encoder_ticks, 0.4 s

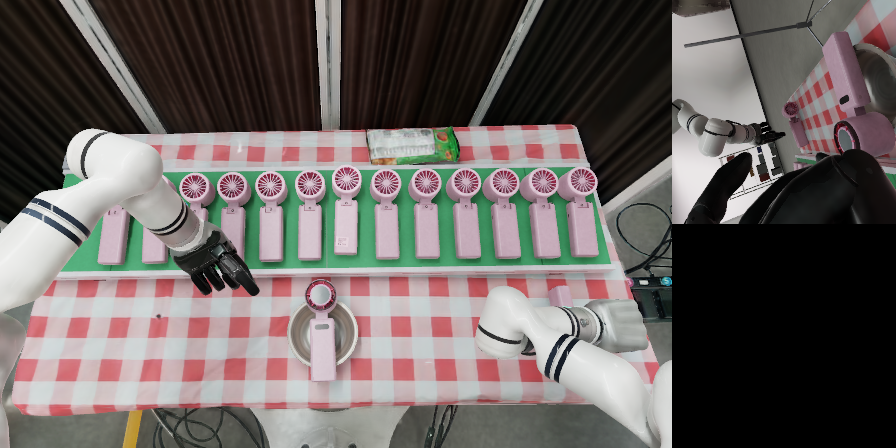R joints 50 -92 36 -76 31 107 -38, 358 -450 90, 54 3 -84, 11 -99 3, 48, tips -31 93 118, -47 131 135, -42 84 79, -49 82 58, -69 84 49. L joints -73 -78 -49 -44 -109 84 127, 364 129 203, -38 -88 -30, 30 19 -93, 46, tips 17 93 119, 37 130 140, 40 86 94, 46 86 65, 62 90 52. Camera 209 -6 889, 37 1 -93, 3 -100 0
2613,1001,2456,1181,2405,3267,1619,48,-31,93,118,-47,131,135,-42,84,79,-49,82,58,-69,84,49,1219,1165,1492,1548,803,3006,3491,46,17,93,119,37,130,140,40,86,94,46,86,65,62,90,52

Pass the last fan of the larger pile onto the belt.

2605,987,2447,1148,2419,3315,1625,45,-31,93,118,-47,131,135,-42,84,79,-49,82,58,-69,84,49,1219,1165,1492,1548,803,3006,3491,52,17,94,119,37,130,140,40,86,94,46,86,65,62,90,52
